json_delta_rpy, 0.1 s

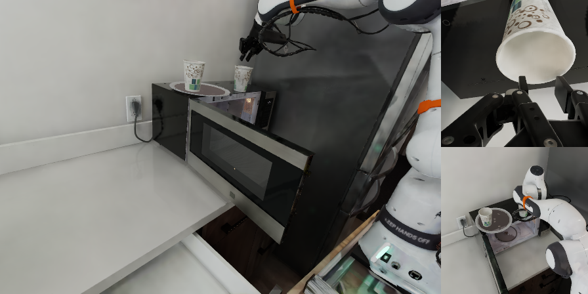R 783 -84 456, 53 -6 -85, 10 99 -1, 34. Camera -18 664 489, 70 -58 -42, -59 -80 12

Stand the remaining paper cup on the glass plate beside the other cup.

{"arm": {"position": {"x": -0.5, "y": -0.2, "z": -0.6}}}
